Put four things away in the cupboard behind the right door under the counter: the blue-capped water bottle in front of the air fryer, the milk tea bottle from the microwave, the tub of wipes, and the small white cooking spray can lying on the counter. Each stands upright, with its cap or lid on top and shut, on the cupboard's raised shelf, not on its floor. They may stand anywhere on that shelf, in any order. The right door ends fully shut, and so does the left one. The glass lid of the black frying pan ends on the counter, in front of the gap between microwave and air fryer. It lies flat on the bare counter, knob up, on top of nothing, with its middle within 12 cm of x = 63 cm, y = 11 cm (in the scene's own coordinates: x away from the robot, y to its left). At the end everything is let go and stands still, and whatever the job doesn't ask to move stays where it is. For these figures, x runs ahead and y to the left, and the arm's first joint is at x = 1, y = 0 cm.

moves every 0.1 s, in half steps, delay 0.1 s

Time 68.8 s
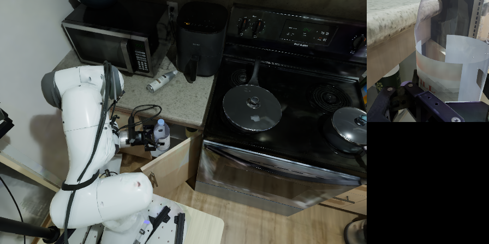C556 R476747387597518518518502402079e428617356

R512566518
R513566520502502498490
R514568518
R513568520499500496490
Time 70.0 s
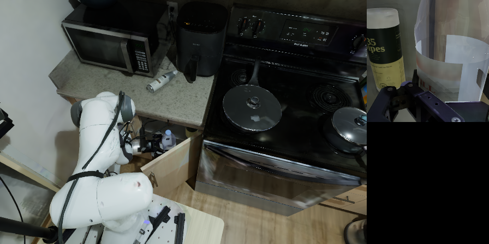C556 R483785394597515518519500402079e428656361

R509530511
R503510510
R500504512500494500490e487506494
R500508512500492500490
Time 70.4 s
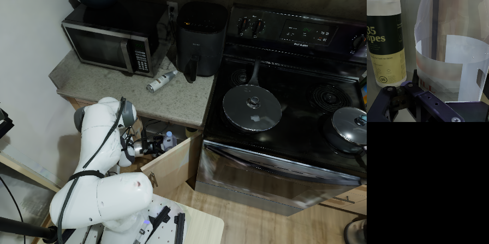C556 R484788395597515520520500402079e428661360

R500510514502492498490
R500510512502492498490
R502510514500492498490
R502510512500492498490
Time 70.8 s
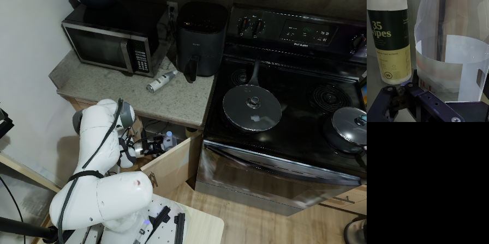C556 R484791397596515525526499403079e426663359

R500506512
R501502508
R501498506
R501496504
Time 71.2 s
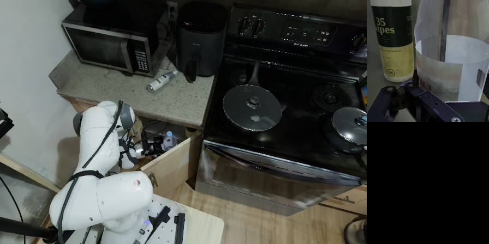C556 R484792398595514526527499404079e426664358

R501498504
R499498504
hold
hold
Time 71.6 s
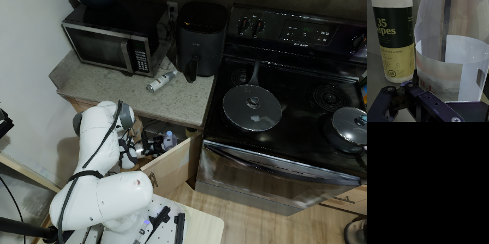C556 R484791399595514527527500404079e426664358

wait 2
R508500527500496500490
R517500555500490500490
R525502570500488502490
R526504564500490502490
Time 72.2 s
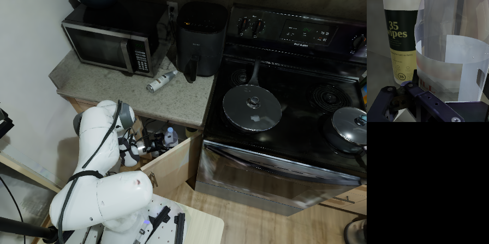C556 R486791408594514532533500405079e427665358

R515504554500488500490
R506504547500486500490
R497506534500484500490
R496502532500484500490
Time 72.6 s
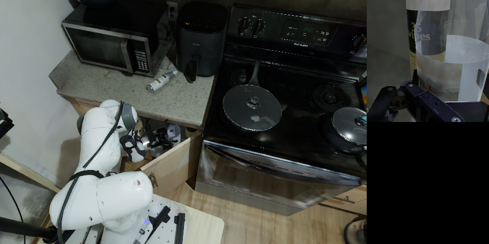C556 R488791419590514542543500410079e428666359

R503502541500482500490
R511502550500482500490
R517504557500480500490
R515504556500480500490
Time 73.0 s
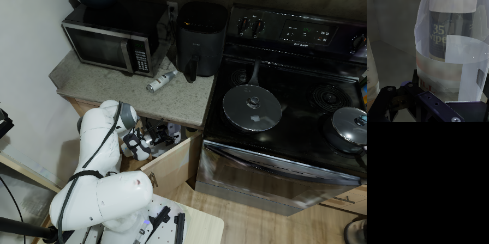C556 R490791428584514552553500415079e429667358

R514504548500482500490
R513504542500486500490
R510504534500488500490
R506504527500490500490e526504503
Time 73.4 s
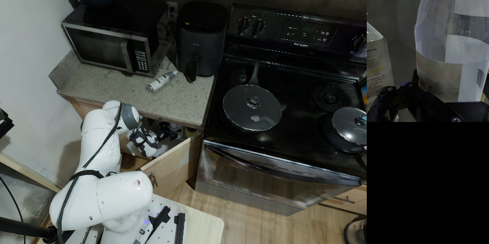C556 R492791437578514561562500422079e431669358

R505504521500492500490e526502503
R508504519500494502490
R506502517500494500490
R500504512
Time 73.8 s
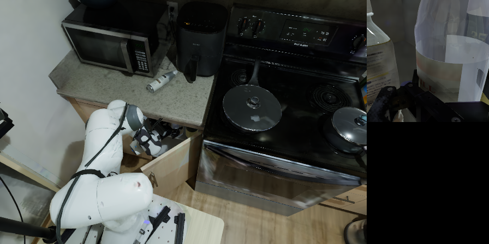C556 R493791441574515565566500425079e434670359

R501508508500496500490
R501514506
R503514504
R504510503e520510501
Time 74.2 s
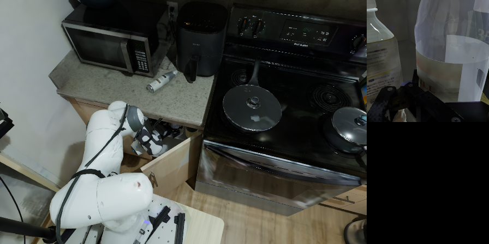C556 R493793442573515566567500426079e435671358

R502504500e518502502
hold
hold
hold
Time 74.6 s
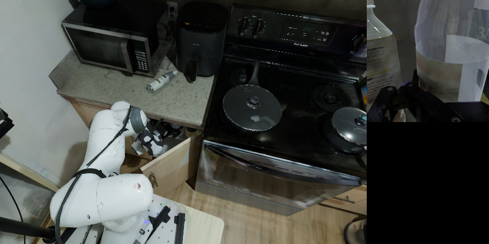C556 R493793442573514567567500426079e437671358

hold
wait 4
R500502500500500500514
R500502500500500500510
R500502500500500500510
